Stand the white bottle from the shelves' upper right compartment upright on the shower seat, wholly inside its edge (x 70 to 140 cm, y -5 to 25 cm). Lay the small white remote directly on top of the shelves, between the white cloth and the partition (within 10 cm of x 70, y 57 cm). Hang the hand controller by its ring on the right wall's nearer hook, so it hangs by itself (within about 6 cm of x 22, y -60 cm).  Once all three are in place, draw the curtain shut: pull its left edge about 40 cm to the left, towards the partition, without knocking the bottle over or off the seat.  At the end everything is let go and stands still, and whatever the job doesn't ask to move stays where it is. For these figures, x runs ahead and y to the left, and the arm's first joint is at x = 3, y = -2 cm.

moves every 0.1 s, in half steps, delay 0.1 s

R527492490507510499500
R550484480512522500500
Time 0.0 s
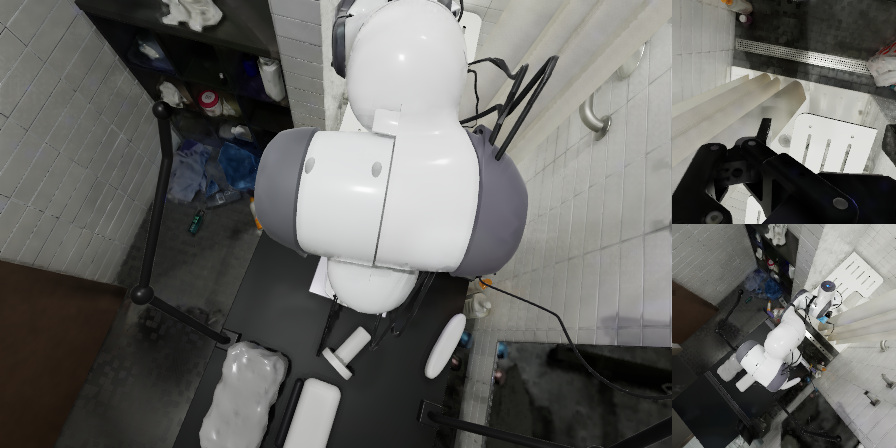C572 R550677385520598495403520516084e513571277

R601466461524542498500
R643452443536558493500
R669440428544568488500
R676436421547574483500
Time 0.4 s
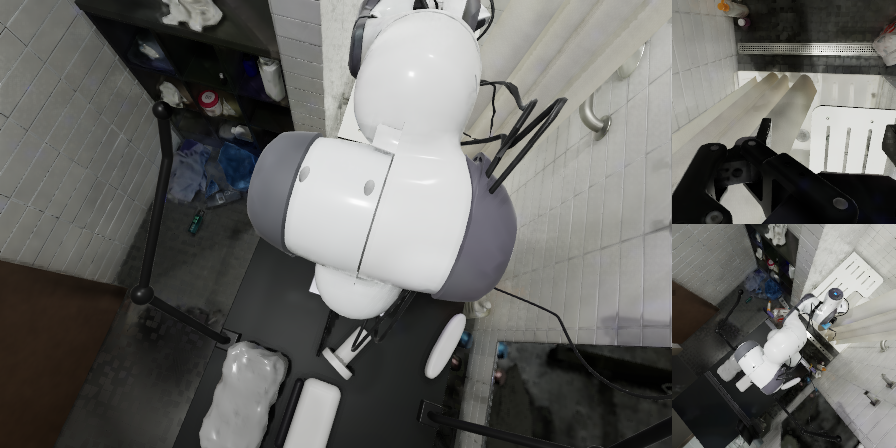C572 R563674381518598500409517537084e510573274

R670436415545574477500
R665438412543576474500
R662440406538574469500
R658440401537576468500
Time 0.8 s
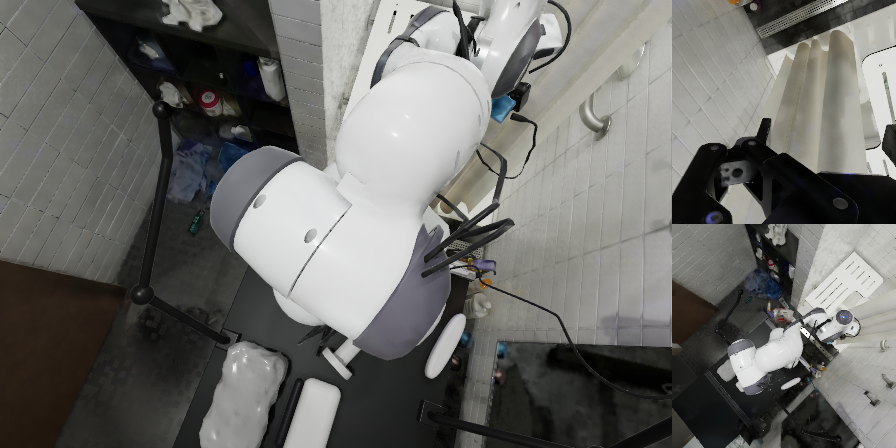C572 R590664370530595512431513571084e500578270

R654438392531574465500
R650438385528576463500
R644438380524574461500
R637438376519574458500
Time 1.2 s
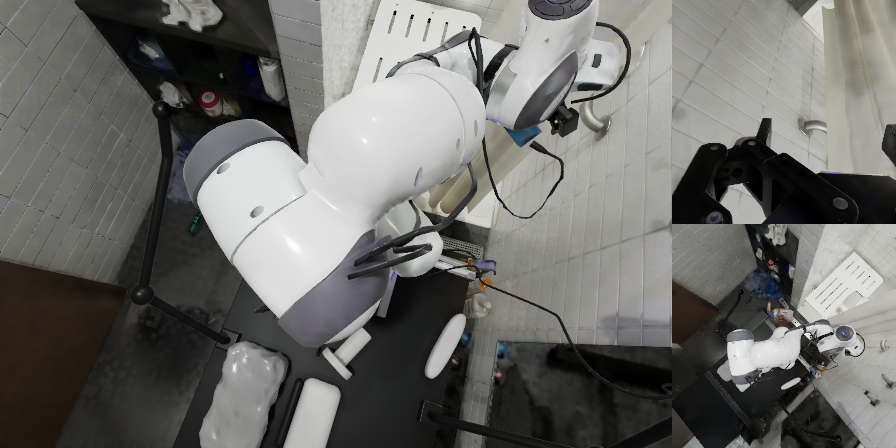C572 R613655355549587511465508593084e490579276

R630440376515572458500
R626444379510570458500
R613452394506562465500
R603456407504554468500e534474623
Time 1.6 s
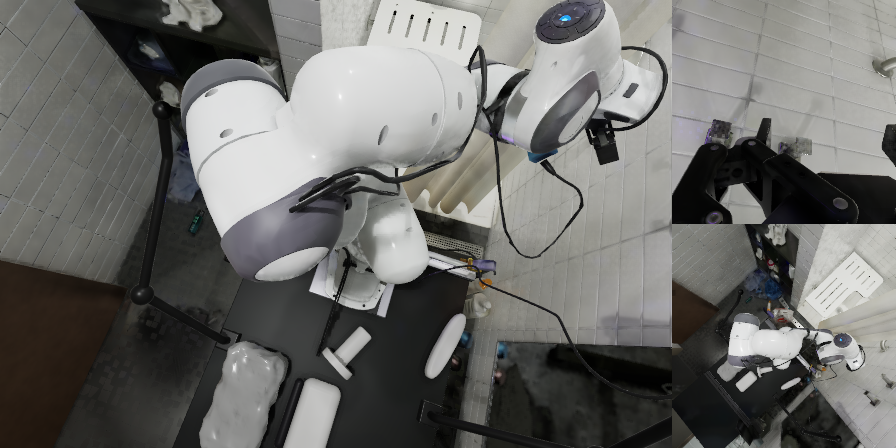C572 R631646336567574497501503600084e484578291

R580466435502540476500
R563474458501528482500
R541482480501516489500
R527486492501508494500
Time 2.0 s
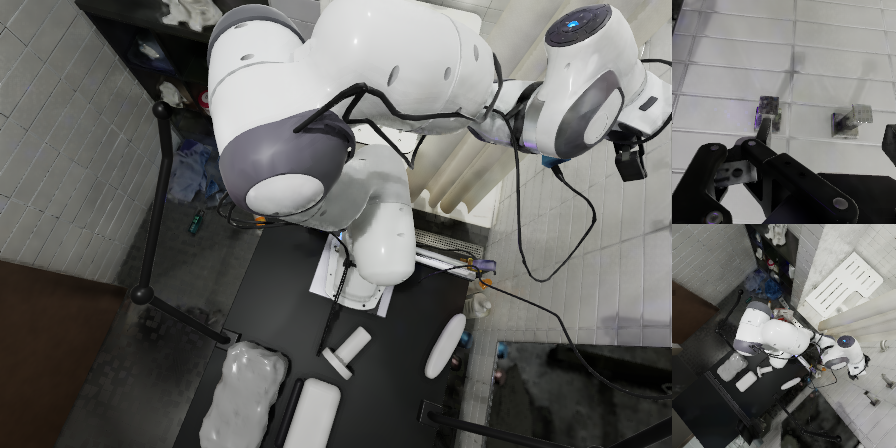C572 R641642325573566483522501597084e487576304

R520488497
R514490499
R513490498
R513492498
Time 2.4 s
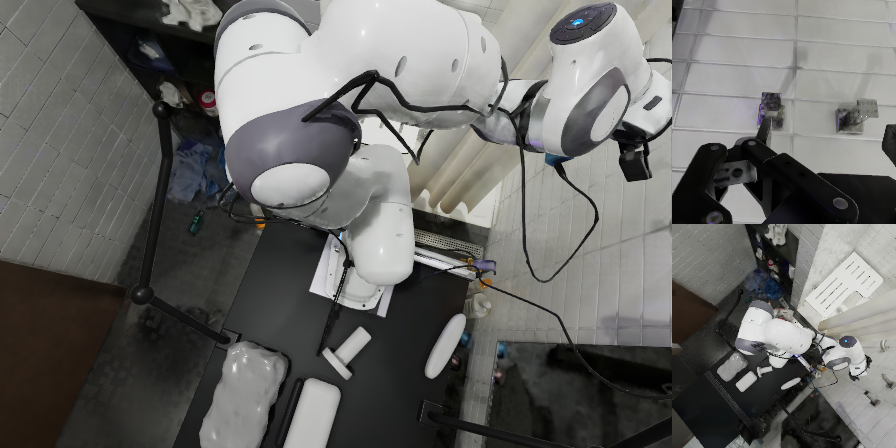C572 R643642325573565482524500597084e488575306

R511492497
R510496499
R505498498
hold
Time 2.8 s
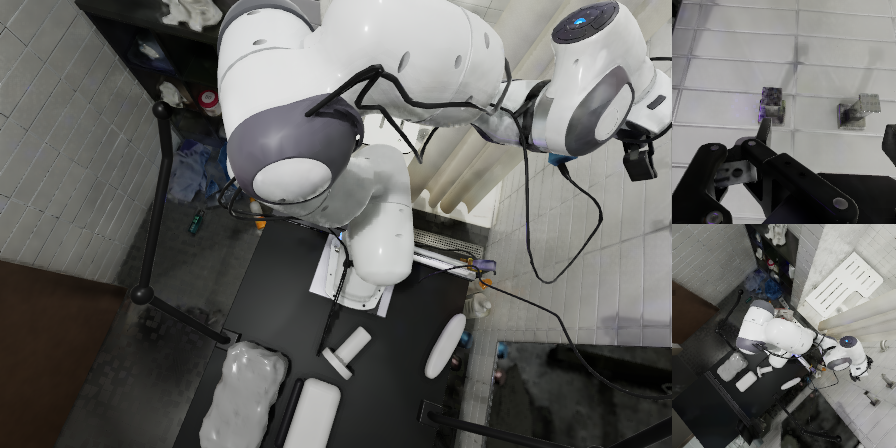C572 R644641325574564481525500597084e489575307

hold
hold
hold
R490526490495500502500
R480550479491500504500
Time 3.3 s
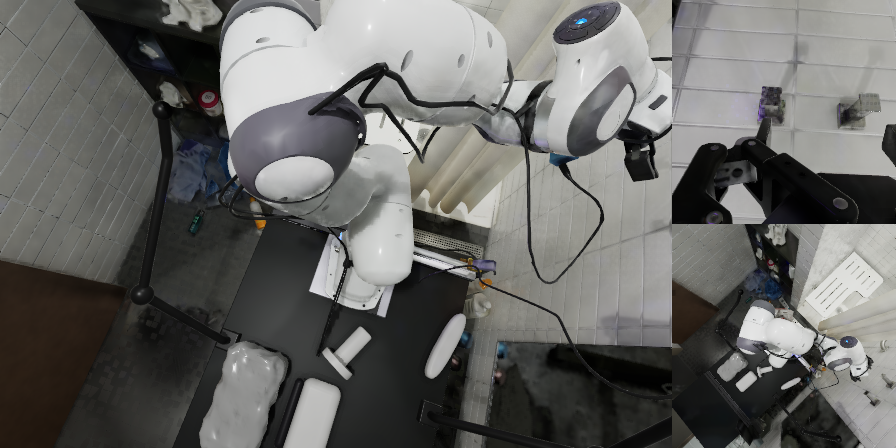C572 R645641325574564481525500597084e489575307

R464600459483508509500
R448640443479514513500
R436666431477532524500
R430674426477548533500
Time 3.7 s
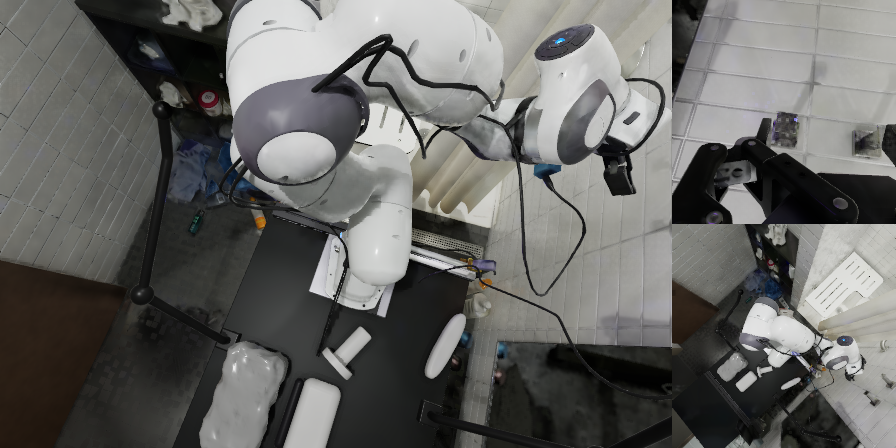C572 R641654319570566472529510595084e491574312

R429670418480562539500
R432664418482568543500
R434658410491572543500e670460484
R437654404498574545500e697464460
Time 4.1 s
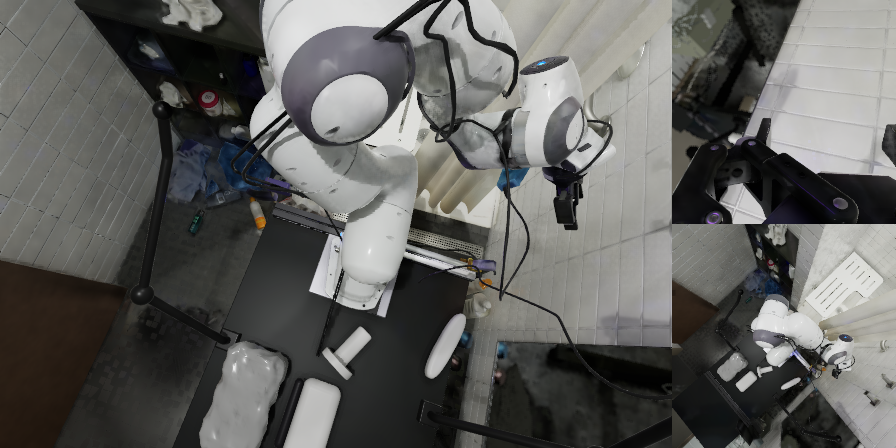C572 R629679307547571447551527582084e503572319

R436644390507576545500
R435636380510578543500
R430616364516580541500
R424598354519582539500
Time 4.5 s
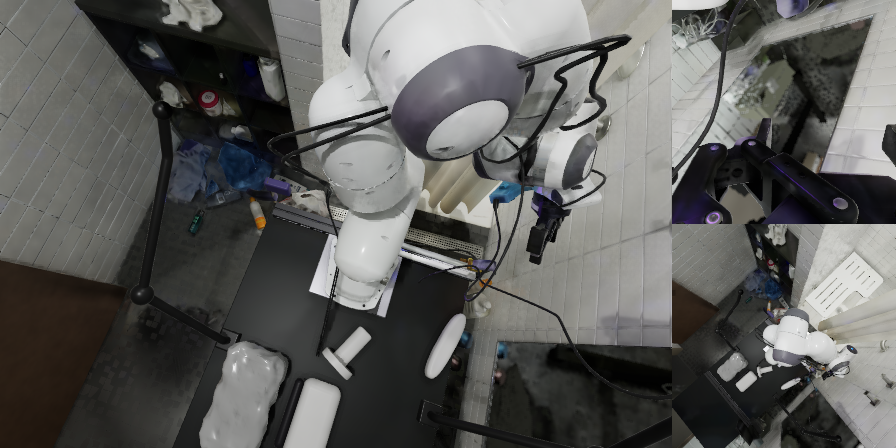C572 R619701287507578438573538556084e528568311

R415578350526584535500
R405564352531584531500
R388548361536582525500
R374538369538580522500
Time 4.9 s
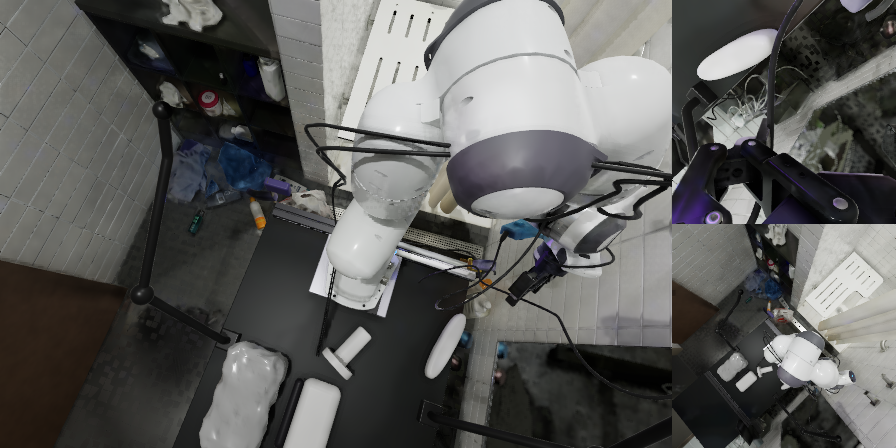C572 R607712263473585454587542527084e542569299

R358526382542580515500
R348518395543578509500
R337510414547578499500
R333504430548576493500
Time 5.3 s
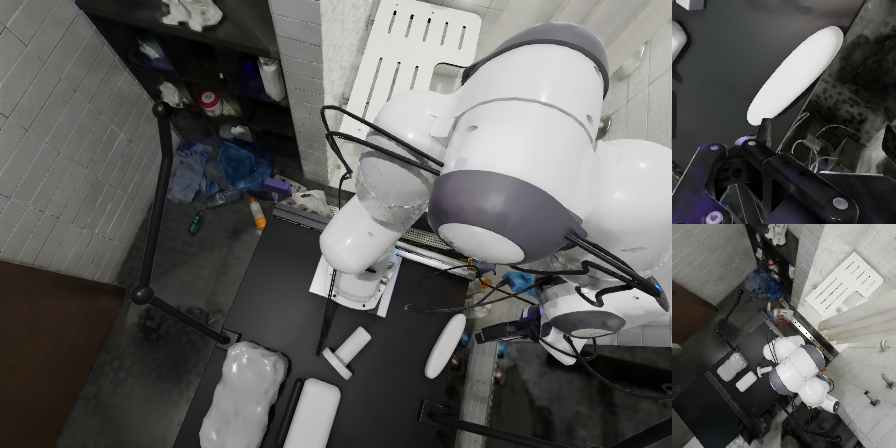C572 R589716245458589483590543501084e542570290

R324498453548574484500
R319494471548574477500
R315488498547572469500
R314482519544572463500
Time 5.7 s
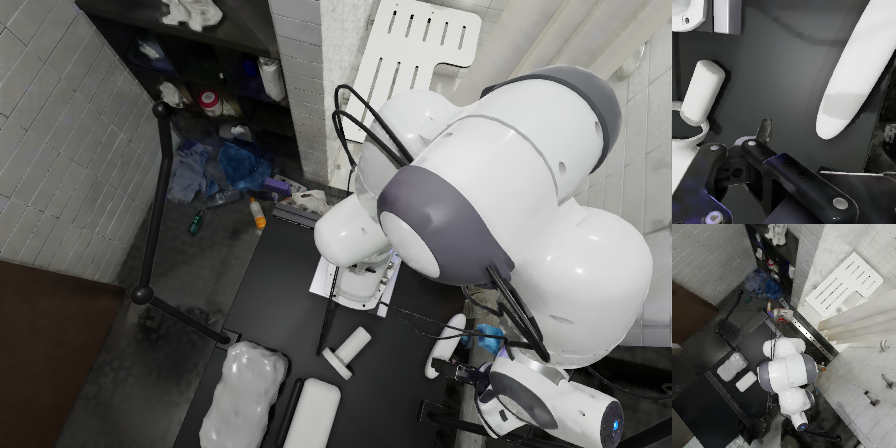C572 R562718232465592520588539473084e536570284

R320476542532568460500
R327472558521564459500
R349472568510556462500
R372470572500550463500e408486602
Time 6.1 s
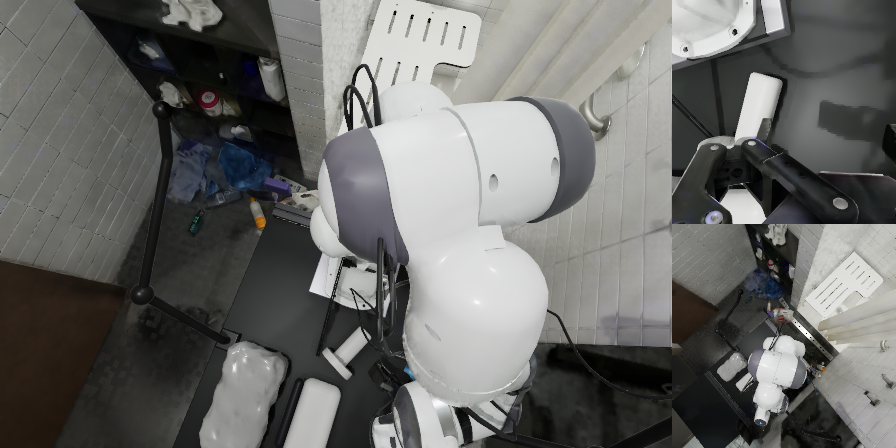C572 R531718231491591541579532447084e525569284

R420472565496538470500e425490595
R458476554496526475500
R497480542496512482500
R518486533498502487500
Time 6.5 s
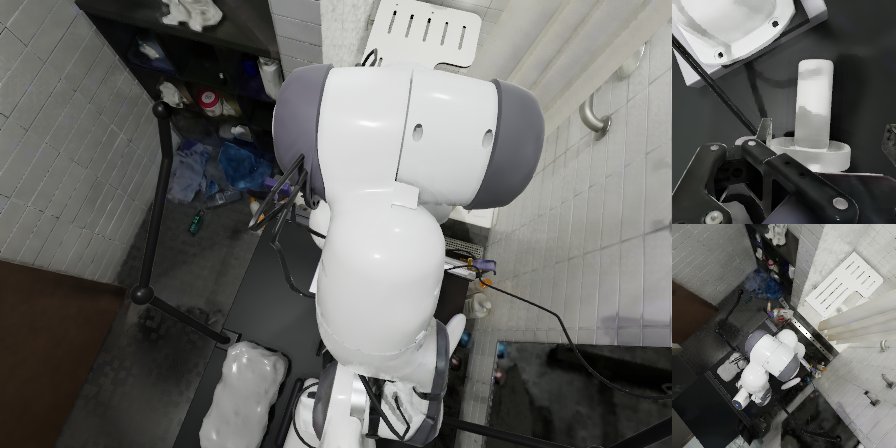C572 R513715236510592539568522430084e517568292

R528490527500496491500
R526492526502496492500
R526492524502496492500
R524492523502496492500
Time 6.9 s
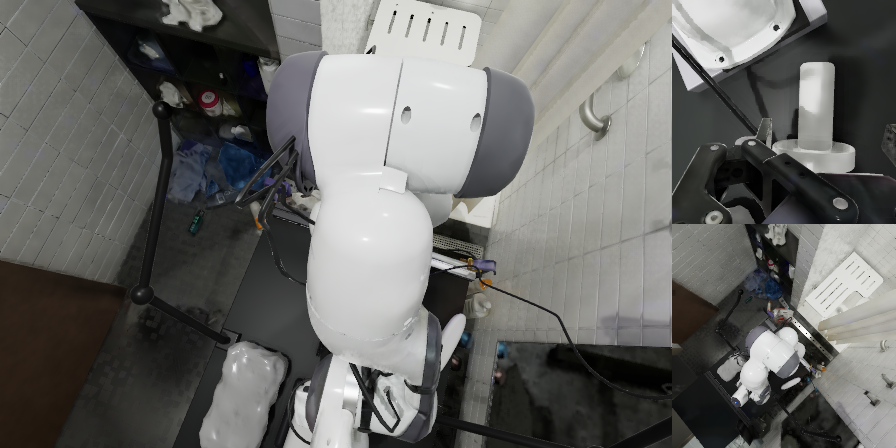C572 R513715237512592538567521429084e515568294

R522492522502496492500
R516492516501498494500
R508492509
R504494505
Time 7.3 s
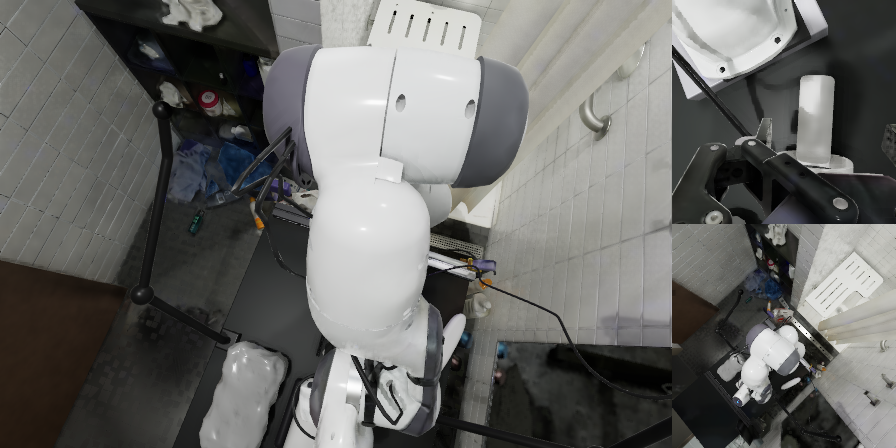C572 R515714240513591539569520430084e514568296

hold
hold
R498502496
R498504496
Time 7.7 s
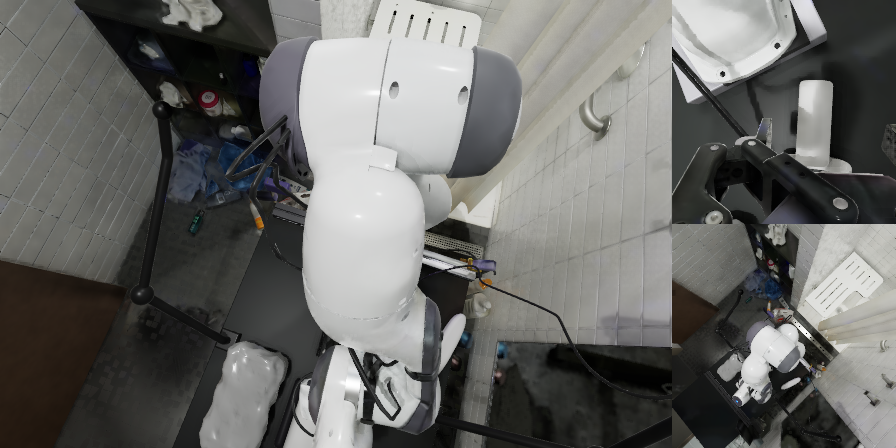C572 R516714240514591539569519430084e514568298

R498504496
R498504496
R498504496
R498504496
R498504496
R498504496
R498502496
R498502495
R500500496
hold
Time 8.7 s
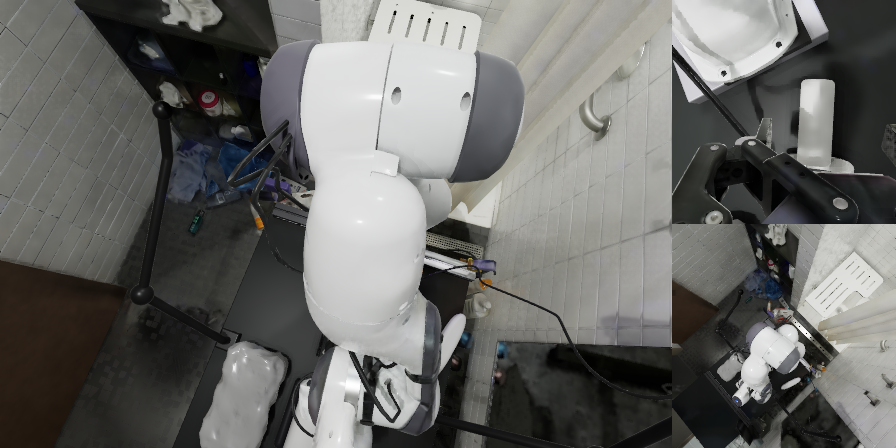C572 R515714240514591539569519430084e514568297

hold
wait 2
R507518508496498502493
R510534515495498504494
R516560525491498508485
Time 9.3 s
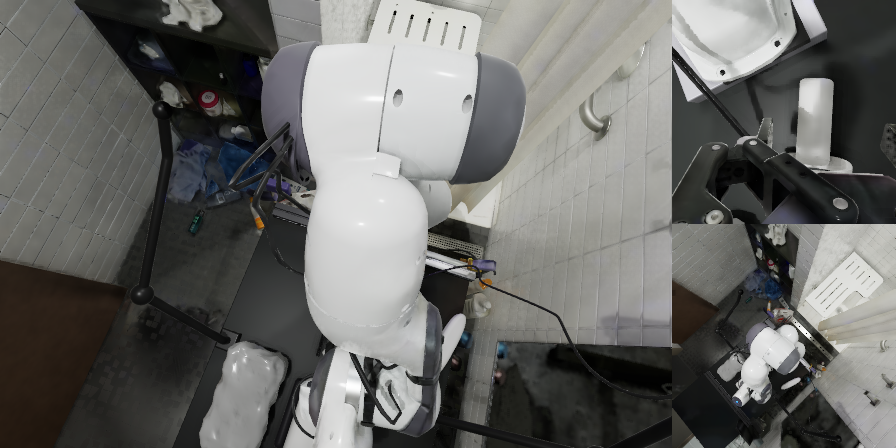C572 R516714240514591539569519430080e514568297

R519578536490498510490
R516582537490500510491
R511578534492500509500
R503570523493502508500
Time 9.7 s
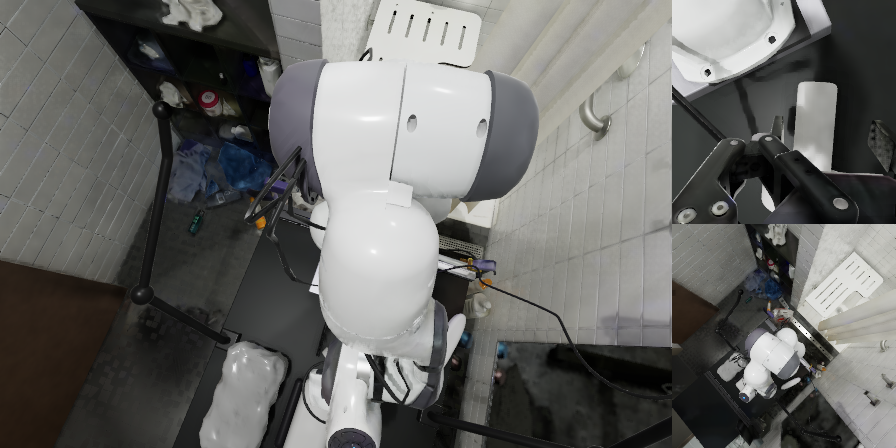C572 R518724243510593535570518431067e516568292

R496564516495502509500
R493558512496500507500
R491554511497498505500
R492544509
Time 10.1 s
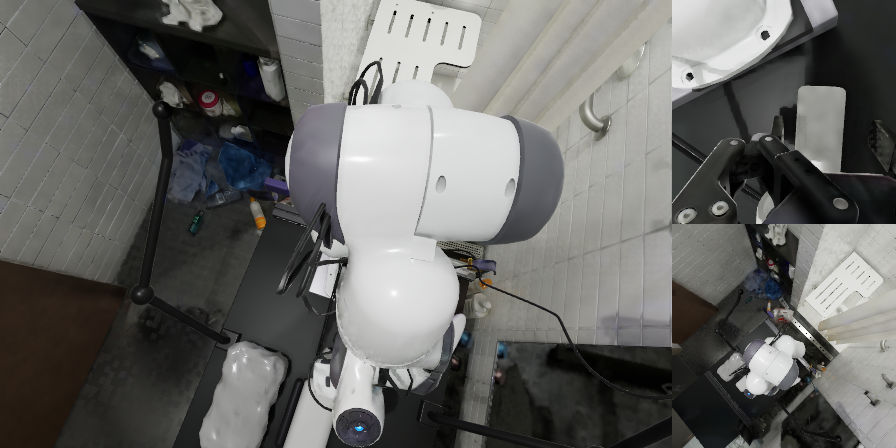C572 R518732245507594532568519429067e520569282

R492534509
R494520506
R496510502
R499504497496500502460
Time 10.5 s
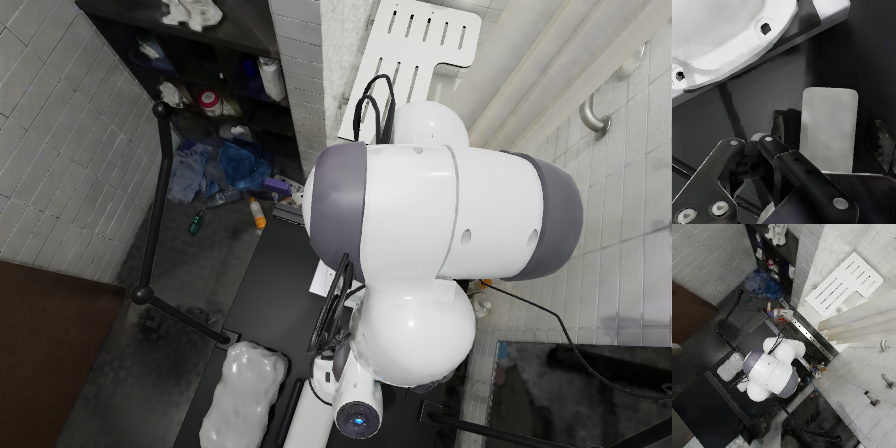C572 R517737247506594533569520430067e524571276

R500502496495500502460
R501502498496500500460
R502502501497500501460
R502502505500500500460
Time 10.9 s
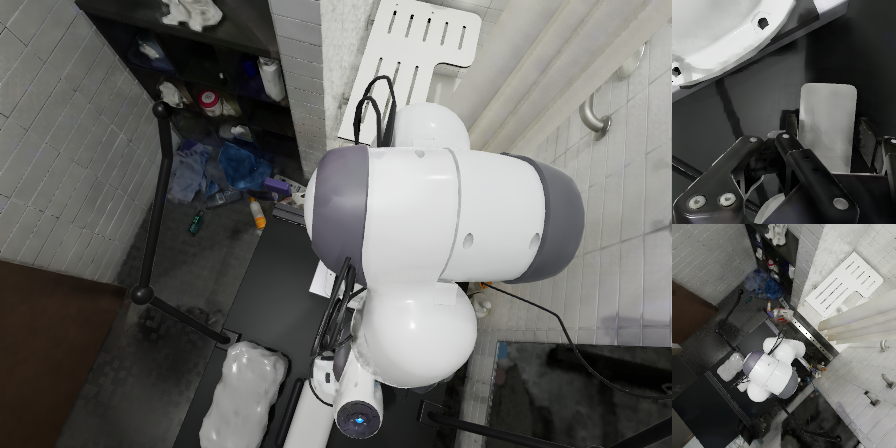C572 R517737246506595532569519430043e524571275

R502502505500500500460
R502502505500500500460
R502502505500500500460
R502502505
